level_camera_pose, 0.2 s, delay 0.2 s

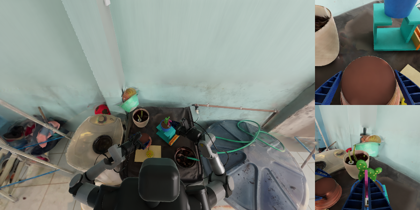R 115 799 534, -73 18 66, 67 -2 75, 5. L -100 965 485, 57 47 68, 76 2 -65, 96. Camera 1063, 1 75 66, 100 -1 0
R529700384427518566567498575005 L475741371557547568576502435096

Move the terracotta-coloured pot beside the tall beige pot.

R529700384427518566567497574000 L469743383543547577586503450055
